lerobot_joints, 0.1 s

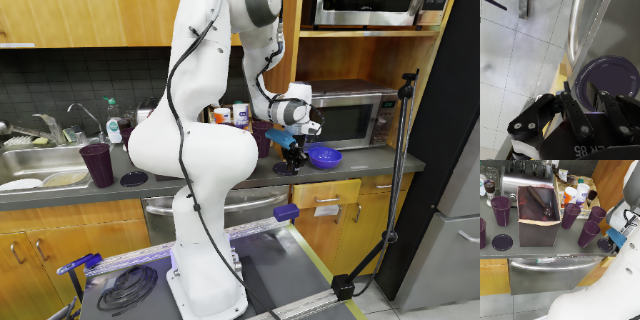R joints -34 24 -20 -128 14 150 17, 312 -442 175, -2 0 -100, 99 14 -2, 32. Camera -459 74 710, 82 -31 -48, -35 -94 0
{"j1.pos": -33.8, "j2.pos": 24.5, "j3.pos": -19.7, "j4.pos": -128.0, "j5.pos": 14.2, "j6.pos": 150.2, "j7.pos": 17.0, "grip.pos": 37}

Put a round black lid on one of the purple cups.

{"j1.pos": -34.7, "j2.pos": 26.2, "j3.pos": -18.6, "j4.pos": -126.6, "j5.pos": 16.3, "j6.pos": 151.1, "j7.pos": 15.2, "grip.pos": 36}
